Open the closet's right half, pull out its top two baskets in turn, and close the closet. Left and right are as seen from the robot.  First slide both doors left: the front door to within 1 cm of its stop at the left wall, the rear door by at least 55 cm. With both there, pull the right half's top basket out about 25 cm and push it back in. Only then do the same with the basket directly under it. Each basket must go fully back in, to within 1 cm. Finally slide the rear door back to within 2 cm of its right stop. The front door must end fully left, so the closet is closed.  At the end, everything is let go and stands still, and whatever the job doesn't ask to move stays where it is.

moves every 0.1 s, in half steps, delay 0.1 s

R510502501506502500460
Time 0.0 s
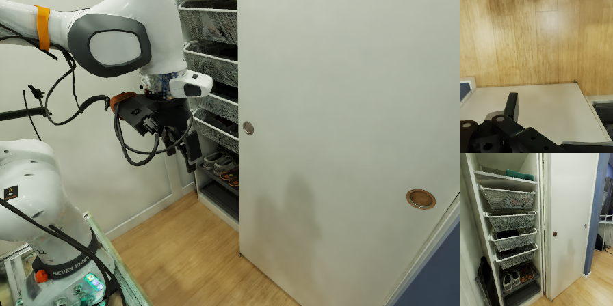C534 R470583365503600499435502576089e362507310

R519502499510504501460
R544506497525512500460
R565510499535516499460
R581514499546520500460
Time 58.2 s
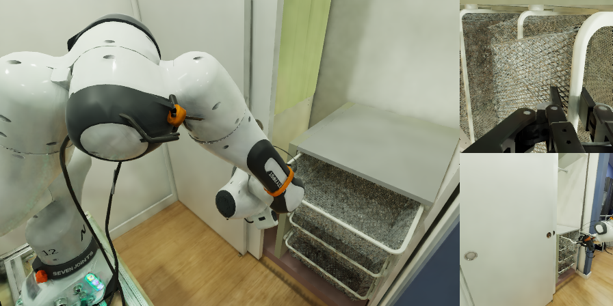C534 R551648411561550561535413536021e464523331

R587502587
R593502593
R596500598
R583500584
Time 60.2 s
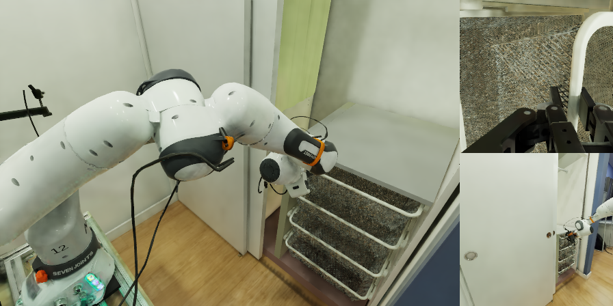C534 R580648440561550561536414536020e477548351

R536498536
R534498536
R532498533
R531498531
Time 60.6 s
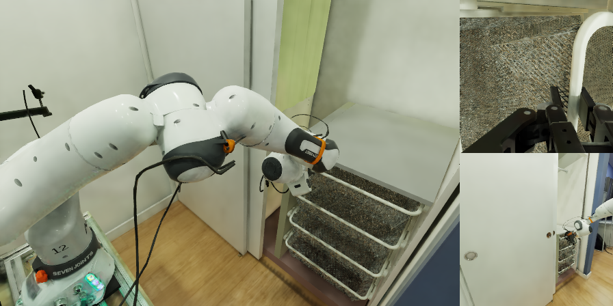C534 R581648441561551561536414536020e477550352

R530498529
R526498528
R524498525
R523498523
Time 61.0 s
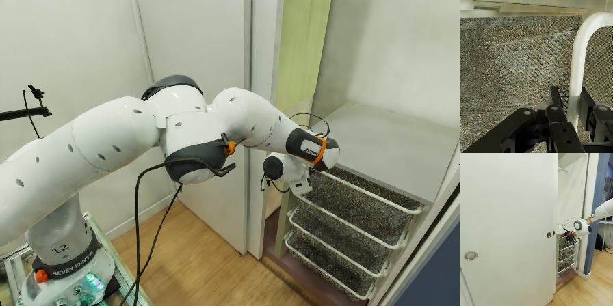C534 R582648442561551561536414536020e477552353

R523498523
R521498522
R518498517
R500500500500500500490
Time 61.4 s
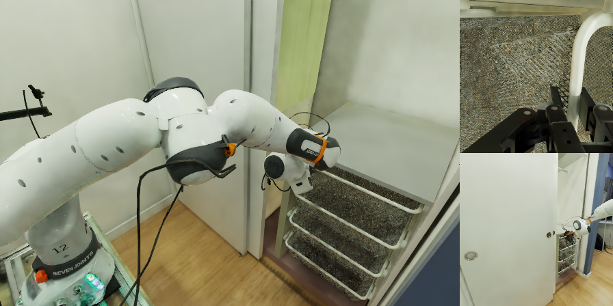C534 R583648443561551561536414536020e478553354

hold
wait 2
R500498500500500500514
R500494500500500500514
R500490500500500500514
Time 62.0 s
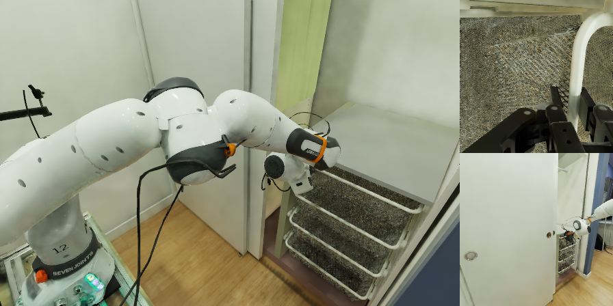C534 R583648444560551561536414536027e478553354

R505482497501500498508
R506466487
R500460477
R489448464
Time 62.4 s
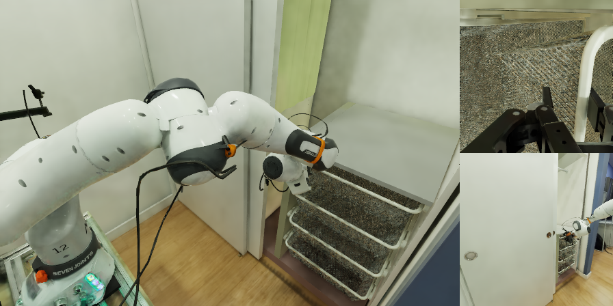C534 R581649445560551562536414536035e477553354

R478436451
R470434440
R468436434501504496500
R477462440502504494500
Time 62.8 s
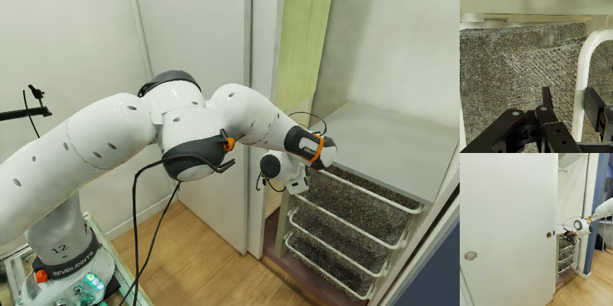C534 R577647442558553562537415537035e477548352

R486484451502504492500
R499518465504506493500
R509542473505506491500
R520544478503506490500
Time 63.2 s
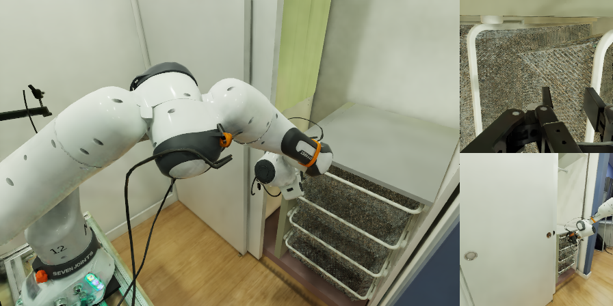C534 R572650437557553562538415538035e476545348

R527554484503506490500
R534560488503506490500
R539564492503508490500
R546544491501508490500
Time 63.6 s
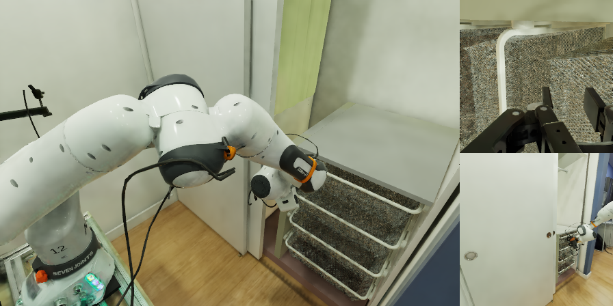C534 R569663436557553563538415537035e478550348

R550548492501508490500
R553548494501506490500e514572502
R554548492501506490500e513576499
R554540490501506488500
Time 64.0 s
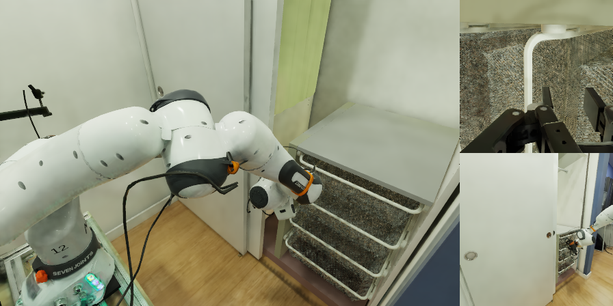C534 R569676437557554563539416537035e479560350

R554534490501508490500
R554522490503506488500
R553512494503506488500e503550495
R553504495503506488500
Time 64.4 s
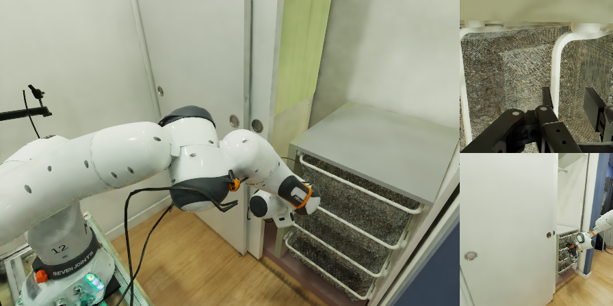C534 R569684437557554562539416537035e480567350

R552498493503506488500
R551494489501506490500
R551492487501506490500
R551490487501506490500
